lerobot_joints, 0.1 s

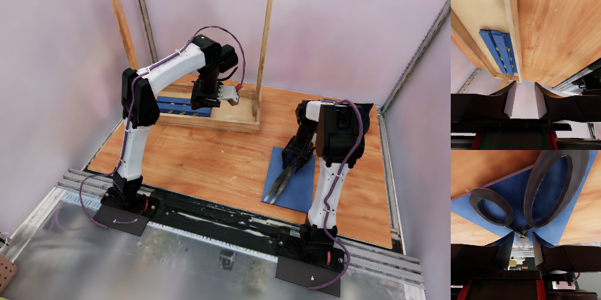R joints 13 115 80 -62 -4 30, 290 -208 21, -15 4 -99, -31 -95 0, 43. L joints -31 117 121 -91 -14 50, 352 173 195, 17 17 -97, -97 -15 -20, 45. Camera -325 -133 810, 61 18 -77, 28 -96 0
{"right_j1.pos": 13.0, "right_j2.pos": 114.8, "right_j3.pos": 79.6, "right_j4.pos": -61.8, "right_j5.pos": -3.8, "right_j6.pos": 30.4, "right_grip.pos": 48, "left_j1.pos": -30.9, "left_j2.pos": 116.5, "left_j3.pos": 121.5, "left_j4.pos": -91.1, "left_j5.pos": -13.9, "left_j6.pos": 50.3, "left_grip.pos": 50}

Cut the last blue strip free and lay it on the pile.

{"right_j1.pos": 12.6, "right_j2.pos": 115.1, "right_j3.pos": 80.3, "right_j4.pos": -62.2, "right_j5.pos": -4.3, "right_j6.pos": 30.6, "right_grip.pos": 50, "left_j1.pos": -30.9, "left_j2.pos": 116.8, "left_j3.pos": 121.6, "left_j4.pos": -91.0, "left_j5.pos": -13.9, "left_j6.pos": 50.6, "left_grip.pos": 49}
